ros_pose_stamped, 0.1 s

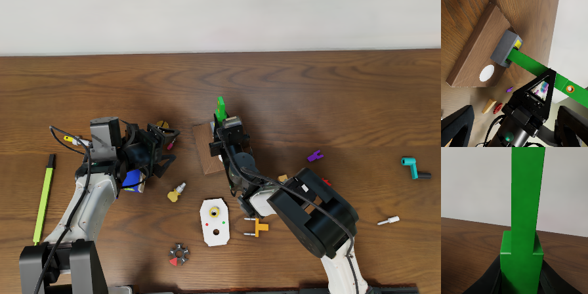R 455 29 140, 97 25 1, 25 -97 -1, 24. L 375 149 149, 47 -70 -54, 58 -22 79, 70. Camera 50 42 932, 38 -1 -93, -3 -100 0
right_pose: {position: {x: 0.4553, y: 0.0285, z: 0.1404}, orientation: {x: -0.699, y: -0.086, z: -0.705, w: 0.091}}
right_gripper: {position: 0.0238}
left_pose: {position: {x: 0.3752, y: 0.1488, z: 0.1491}, orientation: {x: 0.779, y: 0.402, z: 0.052, w: 0.478}}
left_gripper: {position: 0.0704}

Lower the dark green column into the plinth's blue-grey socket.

right_pose: {position: {x: 0.4602, y: 0.0297, z: 0.1394}, orientation: {x: -0.703, y: -0.087, z: -0.700, w: 0.086}}
right_gripper: {position: 0.0000}
left_pose: {position: {x: 0.3751, y: 0.1486, z: 0.1490}, orientation: {x: 0.779, y: 0.403, z: 0.051, w: 0.478}}
left_gripper: {position: 0.0698}
